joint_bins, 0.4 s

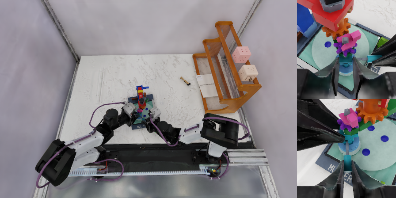R joints 70 97 28 52 27 16, 197 54 72, 71 65 -26, 64 -75 -16, 11. L joints -32 60 10 32 17 7, 232 102 86, 61 -73 -31, -77 -64 -1, 20. Camera -167 28 953, 50 0 -87, -1 -100 -1

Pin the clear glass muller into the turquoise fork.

127 130 131 127 127 128 0 128 128 128 128 128 128 0
